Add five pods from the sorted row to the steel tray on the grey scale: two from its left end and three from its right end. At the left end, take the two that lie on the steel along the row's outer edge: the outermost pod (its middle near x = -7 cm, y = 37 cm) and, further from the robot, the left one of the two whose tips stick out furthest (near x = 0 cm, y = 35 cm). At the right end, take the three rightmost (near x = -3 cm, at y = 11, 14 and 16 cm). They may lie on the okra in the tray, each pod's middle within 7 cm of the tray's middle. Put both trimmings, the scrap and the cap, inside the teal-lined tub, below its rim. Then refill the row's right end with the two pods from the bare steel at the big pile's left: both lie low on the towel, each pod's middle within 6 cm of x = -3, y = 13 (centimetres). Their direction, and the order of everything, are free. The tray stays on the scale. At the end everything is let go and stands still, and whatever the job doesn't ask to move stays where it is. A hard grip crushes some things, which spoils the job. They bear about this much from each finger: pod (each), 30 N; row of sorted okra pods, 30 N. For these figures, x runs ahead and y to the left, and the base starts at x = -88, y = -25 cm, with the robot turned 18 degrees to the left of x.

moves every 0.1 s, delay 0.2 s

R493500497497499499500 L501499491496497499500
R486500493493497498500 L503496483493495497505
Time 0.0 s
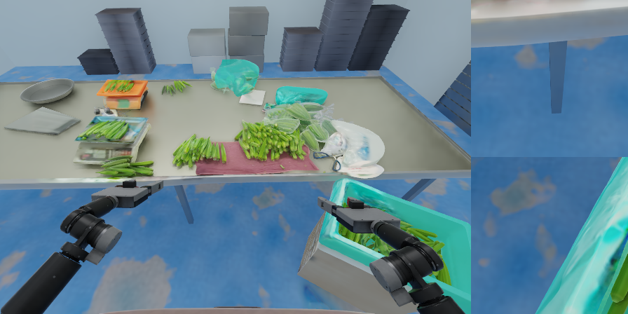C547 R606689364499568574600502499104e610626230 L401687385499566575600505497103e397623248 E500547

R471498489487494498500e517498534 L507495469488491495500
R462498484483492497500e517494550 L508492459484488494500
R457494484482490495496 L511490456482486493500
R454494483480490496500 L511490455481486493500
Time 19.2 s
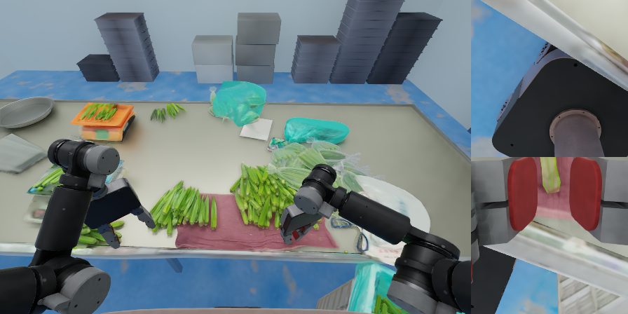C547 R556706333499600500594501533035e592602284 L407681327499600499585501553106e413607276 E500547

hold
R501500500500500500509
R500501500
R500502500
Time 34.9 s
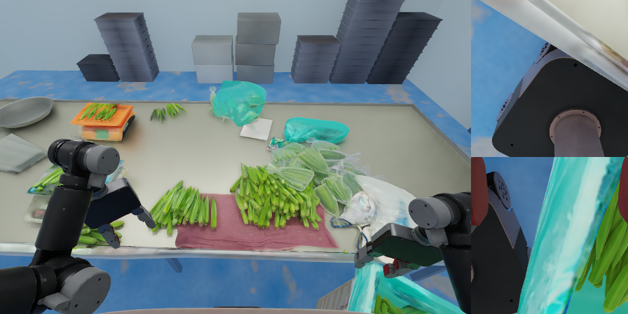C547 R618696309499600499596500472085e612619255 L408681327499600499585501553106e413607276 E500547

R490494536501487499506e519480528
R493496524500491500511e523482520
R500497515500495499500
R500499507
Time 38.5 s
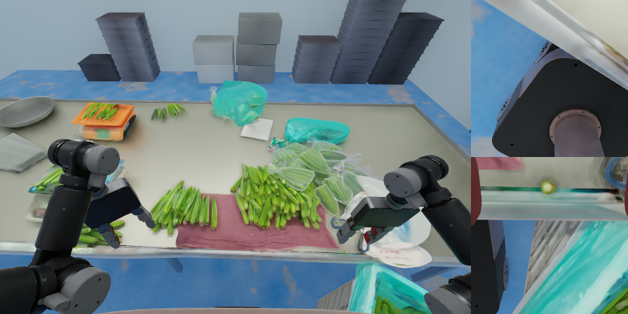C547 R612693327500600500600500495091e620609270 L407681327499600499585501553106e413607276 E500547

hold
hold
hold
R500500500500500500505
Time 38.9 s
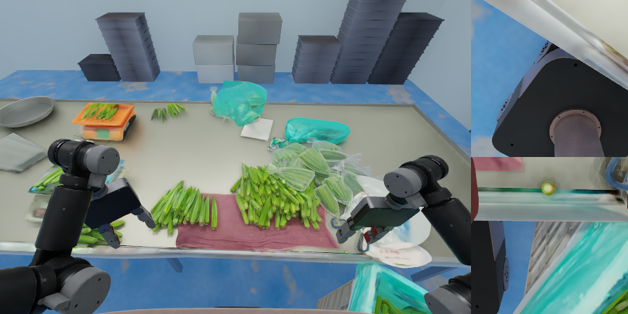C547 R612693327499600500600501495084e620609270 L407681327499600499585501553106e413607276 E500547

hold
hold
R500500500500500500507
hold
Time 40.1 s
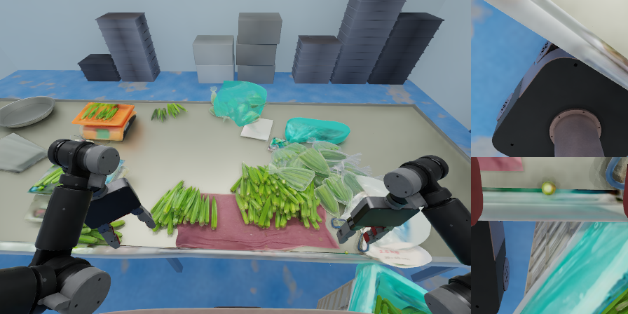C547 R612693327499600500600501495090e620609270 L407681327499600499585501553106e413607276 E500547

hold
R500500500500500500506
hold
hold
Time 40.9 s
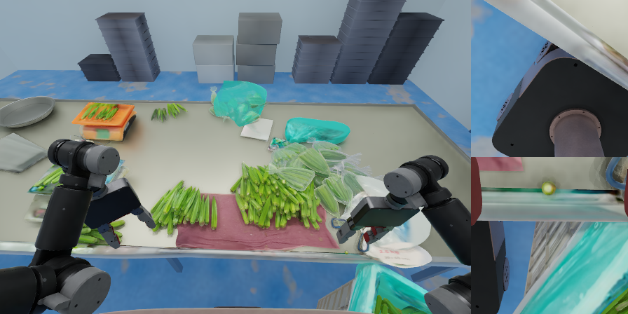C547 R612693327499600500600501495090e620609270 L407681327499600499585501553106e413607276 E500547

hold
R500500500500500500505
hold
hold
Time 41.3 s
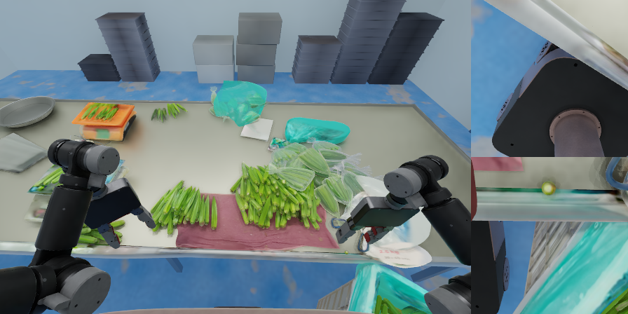C547 R612693327499600500600501495088e620609270 L407681327499600499585501553106e413607276 E500547

R500500500500500500505
hold
hold
hold
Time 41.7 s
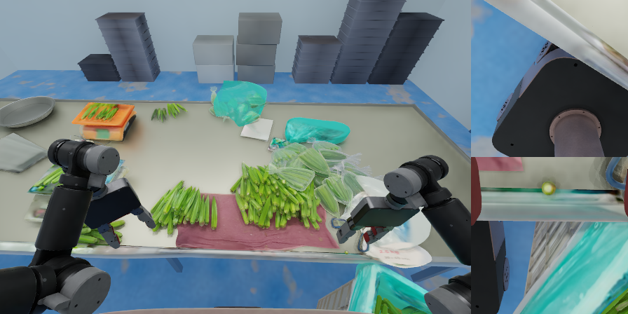C547 R612693327499600500600501495088e620609270 L407681327499600499585501553106e413607276 E500547

R499506498501500500482
R499512496502499500487
R500519492504499500475e514509478
R499524491505499500463e518511471
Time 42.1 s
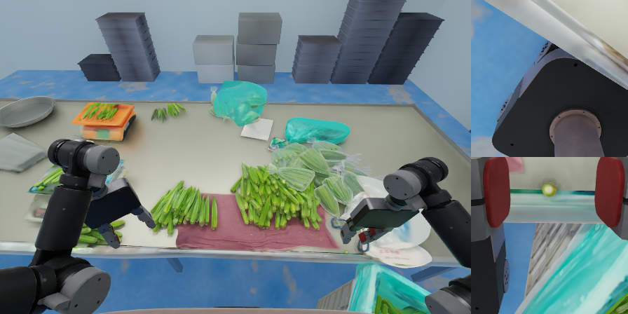C547 R611695327499600502600501495073e621611267 L407681327499600499585501553106e413607276 E500547

R501525491502499499507
R501522495
R500516497
R500511498500500500507e511497497
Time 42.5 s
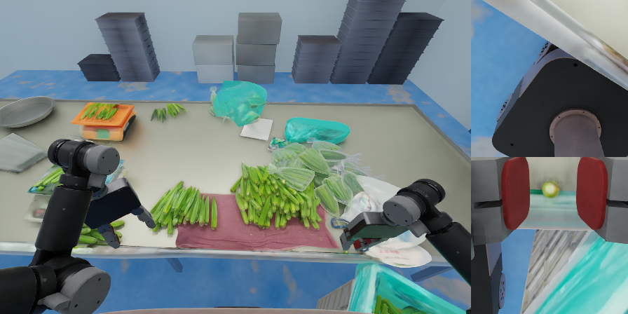C547 R612705325500600507600500496023e625614260 L408681327499600499585501553106e413607276 E500547

R500505500e512496499
R502501500
R501500500500500500506
hold
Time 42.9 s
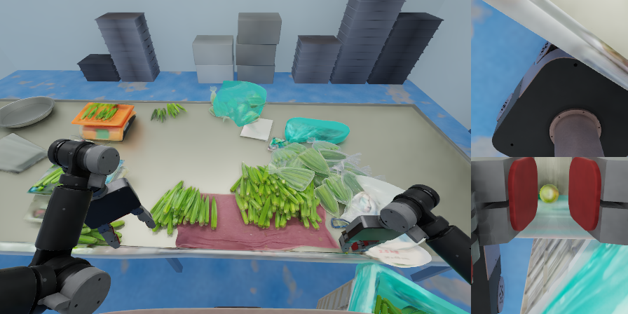C547 R611708324500600507600500497031e627613259 L408681327499600499585501553106e413607276 E500547

hold
R500500500500500500505
R500500500500500500506
hold
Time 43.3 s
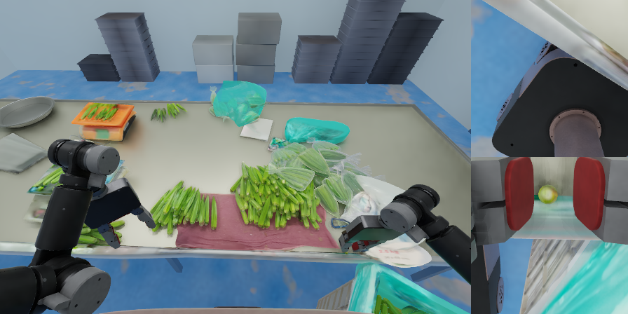C547 R612708324500600507600500497034e627613259 L408681327499600499585501553106e413607276 E500547

hold
R500500500500500500509
hold
hold
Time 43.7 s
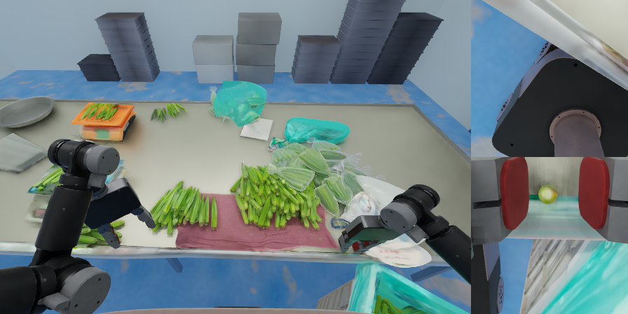C547 R612708324500600507600500497032e627613259 L408681327499600499585501553106e413607276 E500547

R500500500500500500507
hold
hold
R500500500500500500506
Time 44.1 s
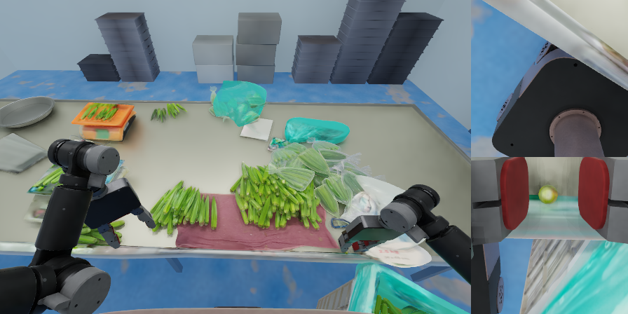C547 R611708324500600507600500497025e627613259 L408681327499600499585501553106e413607276 E500547

R500500500500500500506
hold
hold
R500500500500500500508
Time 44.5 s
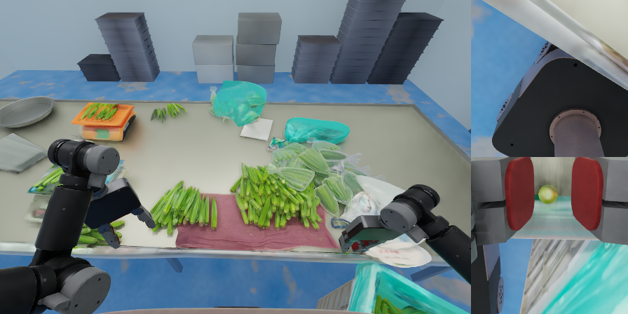C547 R611708324500600507600500497025e627613259 L408681327499600499585501553106e413607276 E500547

hold
hold
R500500500500500500509
hold
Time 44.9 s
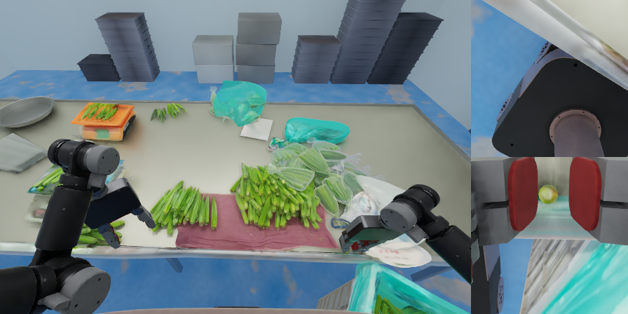C547 R611708324500600507600500497035e627613259 L408681327499600499585501553106e413607276 E500547

hold
R500500500500500500507
hold
hold
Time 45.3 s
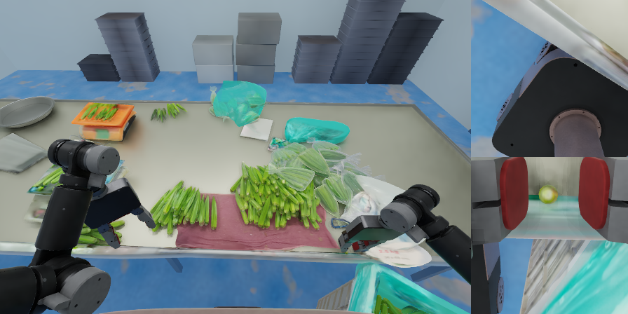C547 R611708324500600507600500497034e627613259 L408681327499600499585501553106e413607276 E500547

R500500500500500500506
hold
hold
hold
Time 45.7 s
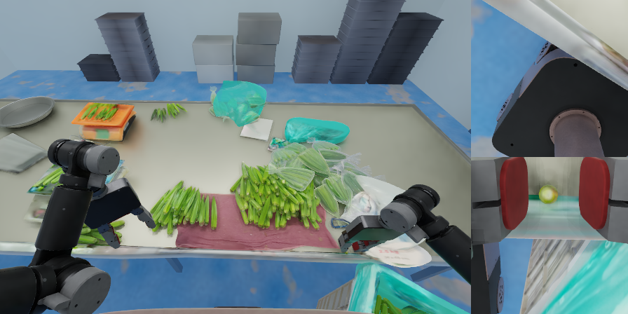C547 R611708324500600507600500497028e627613259 L408681327499600499585501553106e413607276 E500547

R500501500500500500507
hold
hold
R500500500500500500508
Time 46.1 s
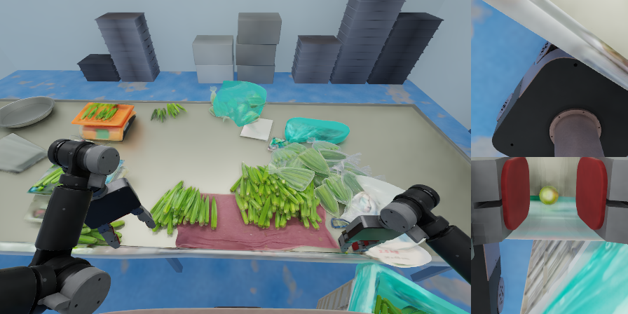C547 R611708325500600507600500497023e627613259 L408681327499600499585501553106e413607276 E500547

hold
hold
R500500500500500500506
hold
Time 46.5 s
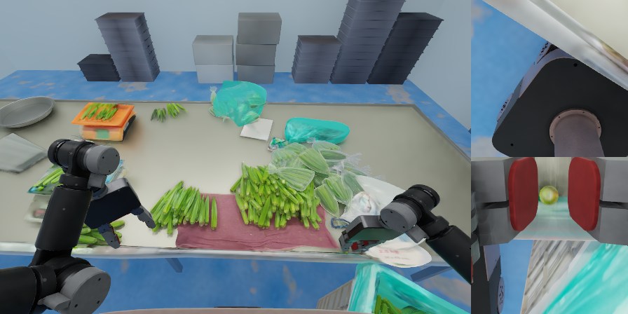C547 R611708325500600507600500497033e627613259 L408681327499600499585501553106e413607276 E500547

hold
hold
R500500500500500500507
hold
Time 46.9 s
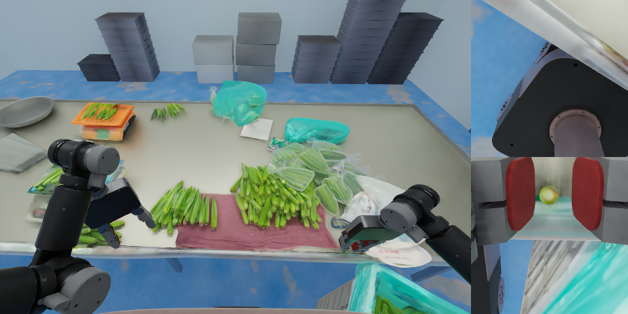C547 R611708325500600507600500497034e627613259 L408681327499600499585501553106e413607276 E500547

hold
R500500500500500500508
hold
hold
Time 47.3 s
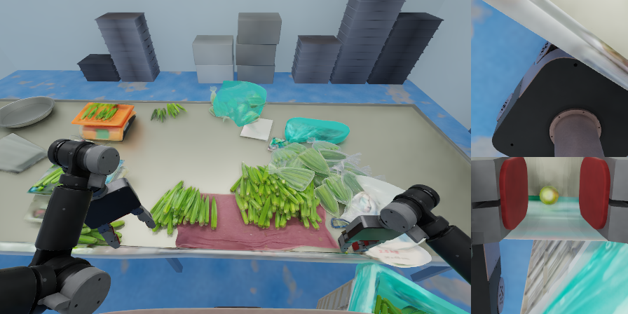C547 R611708325500600507600501497033e627613259 L408681327499600499585501553106e413607276 E500547

R500500499500500500506
hold
hold
R500500500500500500505
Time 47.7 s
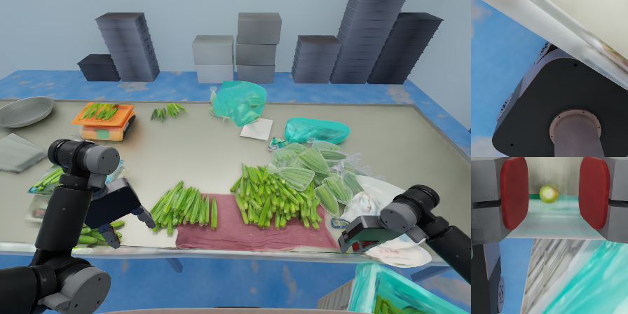C547 R611708324500600507600501497025e627613259 L408681327499600499585501553106e413607276 E500547

R500500500500500500506
hold
hold
R500500500500500500507
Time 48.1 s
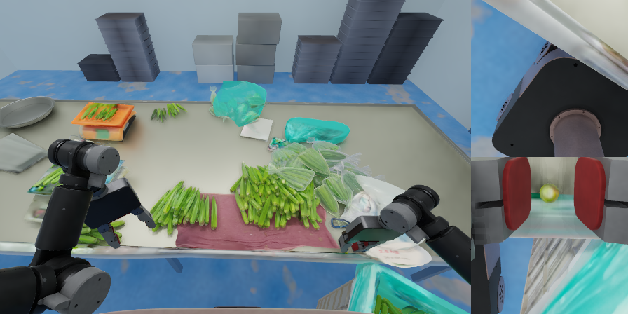C547 R611708324500600507600501497025e627613259 L408681327499600499585501553106e413607276 E500547

hold
hold
R500500500500500500508
hold
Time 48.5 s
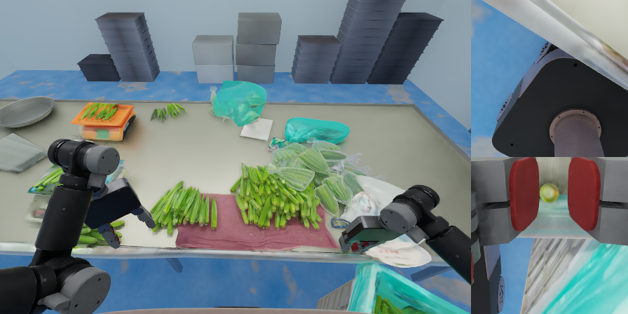C547 R611708324500600507600501497034e627613259 L408681327499600499585501553106e413607276 E500547

hold
R500500500500500500506
hold
hold
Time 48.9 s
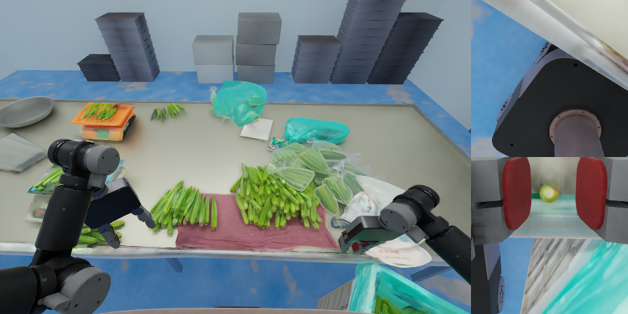C547 R611708324500600507600501497034e627613259 L408681327499600499585501553106e413607276 E500547

hold
R500500500500500500508
hold
hold
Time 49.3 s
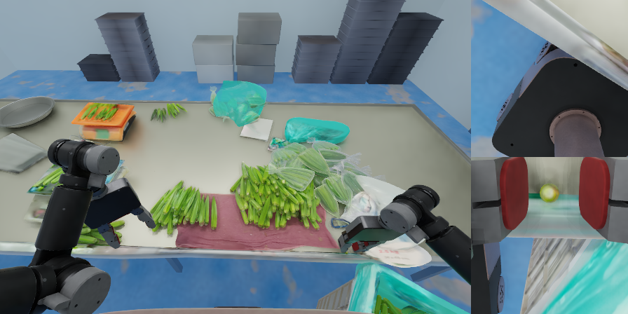C547 R611708324500600507600501497031e627613259 L408681327499600499585501553106e413607276 E500547

R500500500500500500508
hold
hold
R500500500500500500506
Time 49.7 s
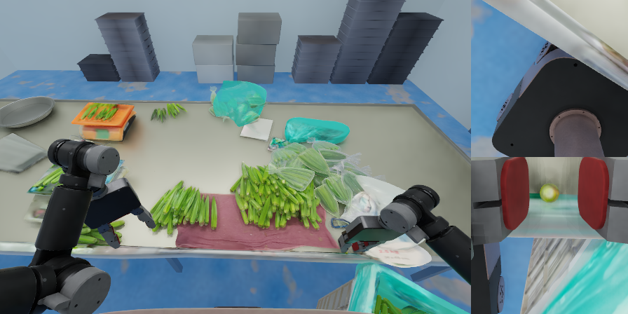C547 R611708324500600507600501497023e627613259 L408681327499600499585501553106e413607276 E500547

hold
R500501500
R500502500
R499502500500500500508
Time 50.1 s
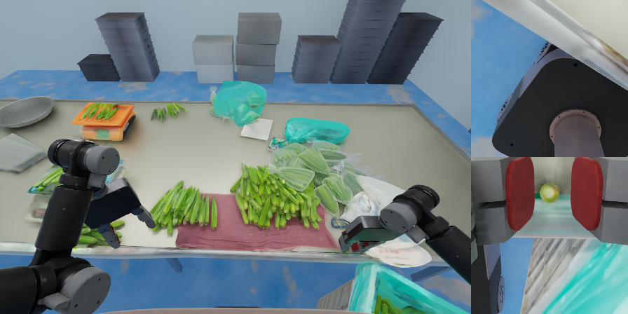C547 R611708324500600507600501497025e627613259 L408681327499600499585501553106e413607276 E500547

R499502500
R499502500e508496501
R500503500500500500509e510495501
R502503500
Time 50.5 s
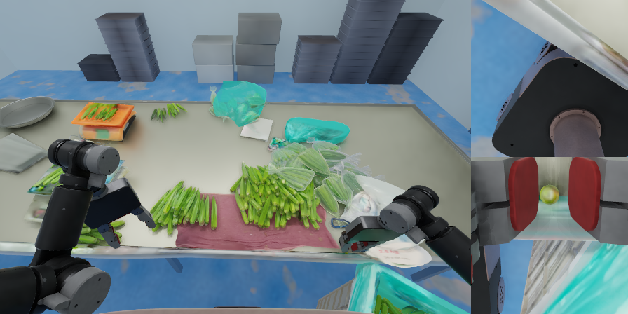C547 R611709324499600507600501496034e627613259 L407681327499600499585501553106e413607276 E500547

R501502500
R500501499500500500507
R500501500
R500502500
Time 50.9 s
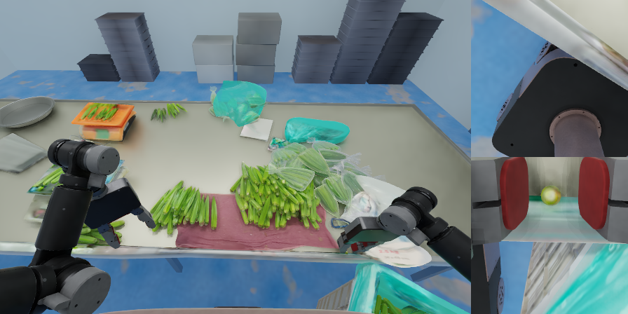C547 R611710324500600507600501497034e629612259 L408681327499600499585501553106e413607276 E500547

R500502500500500500506
R500503500e506496501
R500503500e507496501
R502502499
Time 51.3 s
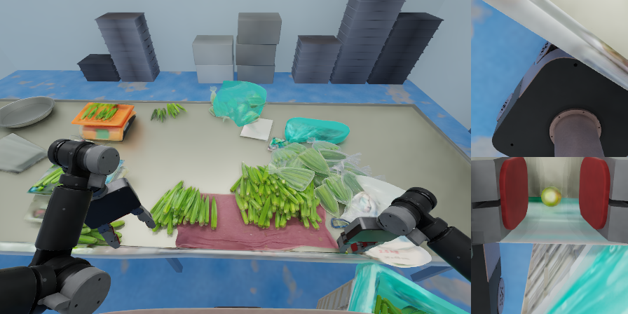C547 R611711324499600507600501497027e629612260 L408681327499600499585501553106e413607276 E500547

R501501500500500500506
R500502500
R500502500
R500502500500500500509
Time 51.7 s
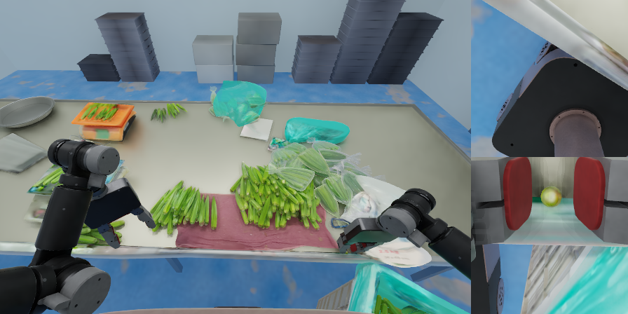C547 R611711324500600507600501497024e630612260 L408681327499600499585501553106e413607276 E500547

R500502500
R500502500
R500502500500500500509
R500502500
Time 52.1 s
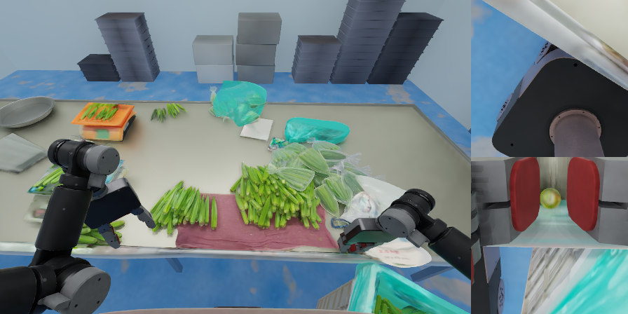C547 R611712324500600507600501496034e630612260 L408681327499600499585501553106e413607276 E500547

hold
R500502500500500500507
R500502500
R500502500e505497502
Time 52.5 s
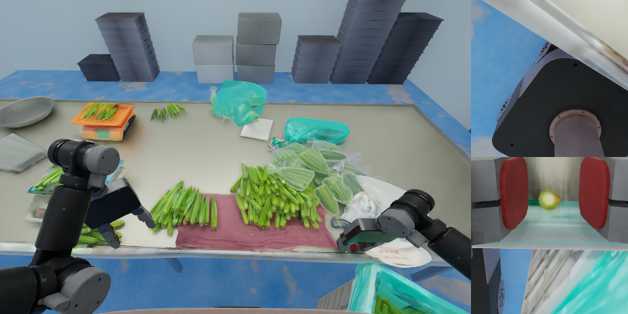C547 R611712324500600507600501496034e631611260 L408681327499600499585501553106e413607276 E500547

R500500500500500500506
R500500500
R500500499
R499499500
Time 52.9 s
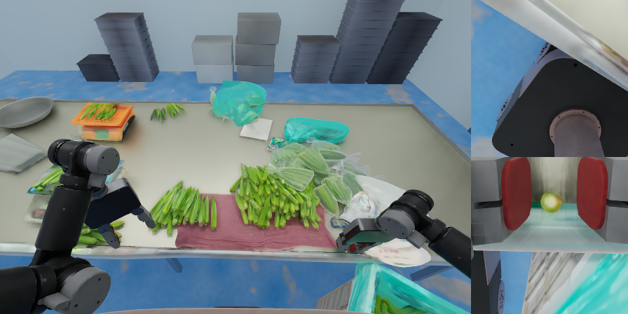C547 R611713325499600507600501497032e631611260 L407681327499600499585501553106e413607276 E500547

hold
R500500500500500500505
hold
hold
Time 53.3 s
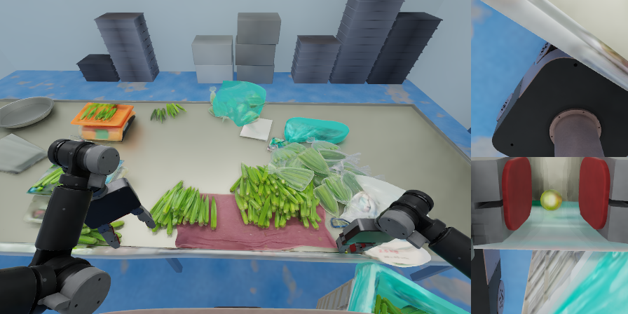C547 R611713325500600507600501497031e631611260 L407681327499600499585501553106e413607276 E500547

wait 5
R500500500500500500496
hold
R500501500
hold
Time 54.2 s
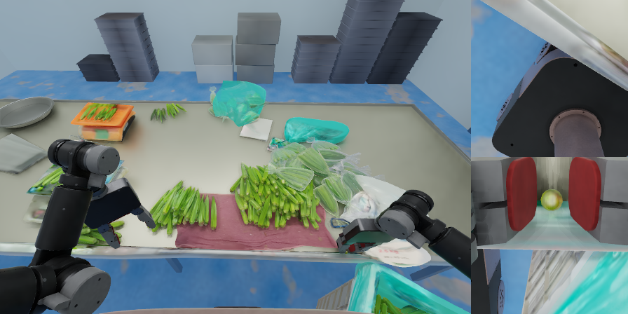C547 R611713325499600507600501497019e631611260 L407681327499600499585501553106e413607276 E500547

R500501500500500500496
R501502500500500500492
R500502500500500500495
R500502500
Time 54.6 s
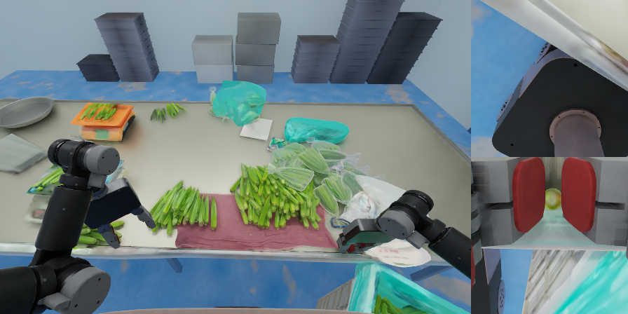C547 R611713324499600507600501496016e631611260 L407681327499600499585501553106e413607276 E500547

R500501500500500500505
hold
hold
hold
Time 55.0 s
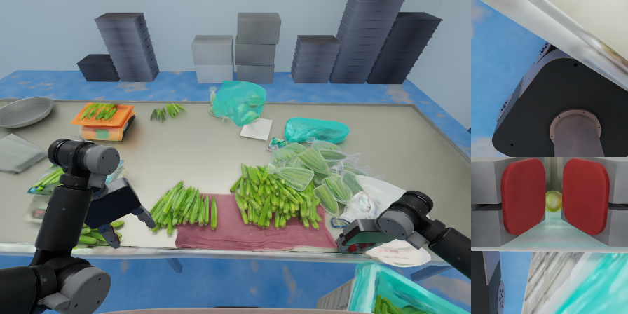C547 R611713325500600507600501496013e631611260 L407681327499600499585501553106e413607276 E500547

hold
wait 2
R500493501
R500485502
R501480502
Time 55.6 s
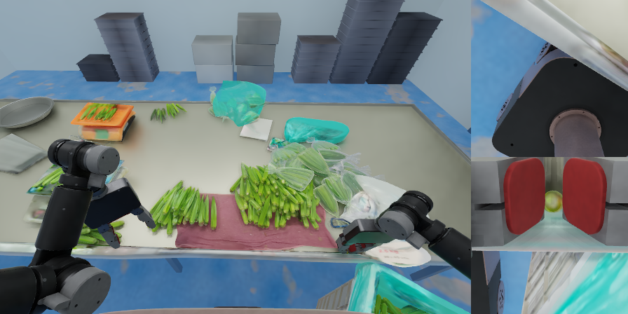C547 R611713324500600507600501496013e632611260 L407681327499600499585501553106e413607276 E500547

R502477502
R503481502
R503486502
R502493500
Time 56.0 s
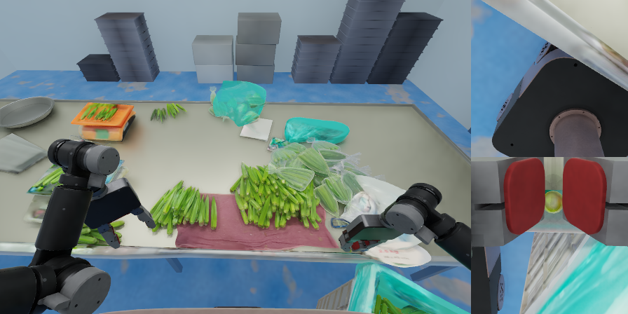C547 R612704324500600507600501497013e633609261 L407681327499600499585501553106e413607276 E500547

hold
hold
hold
hold
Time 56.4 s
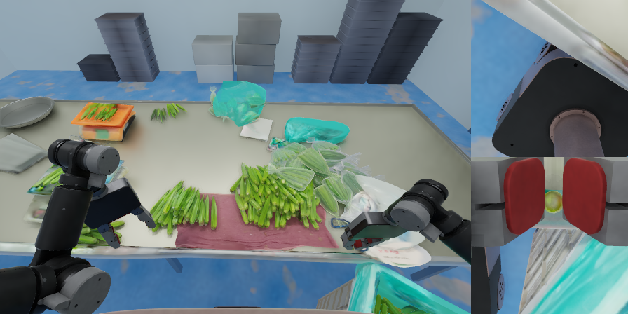C547 R612703325500600507600501497013e634608261 L407681327499600499585501553106e413607276 E500547

R509498499500503500500
R517495497500506500500
R529493489499511500500
R538492482499516501500
R530497463499519501500
R519503446498521501500
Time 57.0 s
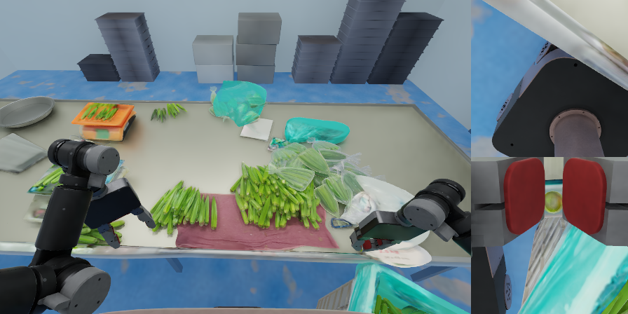C547 R623700321500600506598501481013e638609255 L407681327499600500585501553106e413607276 E500547

R512507438498521501500
R508509434498520501500
R508509433498520501500
R508508435498521501500e464515441
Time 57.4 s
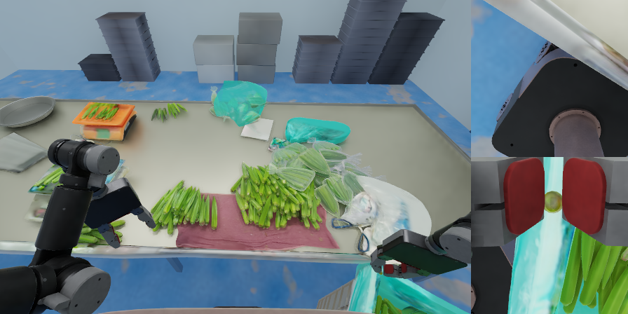C547 R630702296500600504587502451013e636613235 L408680328500600500585501553106e413607276 E500547

R508509435498522501500e408532459
R505511438498522501500
R498522454498518502500
R499530472499510501500
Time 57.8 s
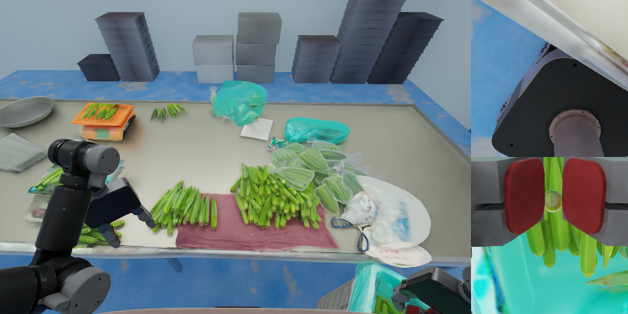C547 R635705268501600501568500426013e616620215 L408680328500600500585501553106e413607276 E500547

R501538483499504500500
R500544492
R499539496
R499532497
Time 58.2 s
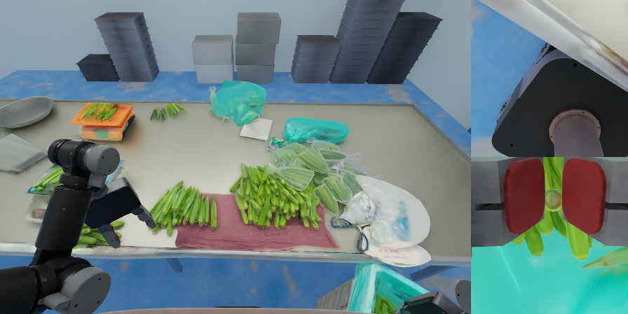C547 R635721262500600501560501420013e603620210 L408680328500600500585501553106e413607276 E500547

R499526499
R499522499
R500517500
R500514499
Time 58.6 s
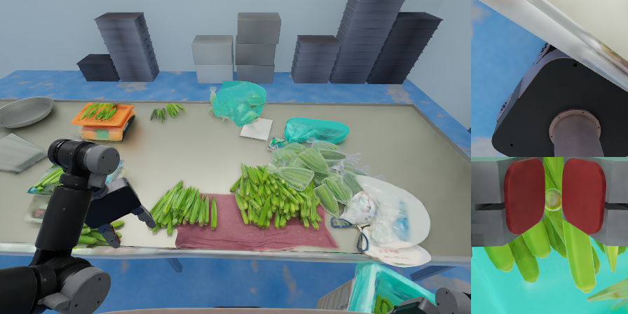C547 R635733260500600500560500420013e602620210 L408680328500600500585501553106e413607276 E500547

R500507500
hold
hold
hold
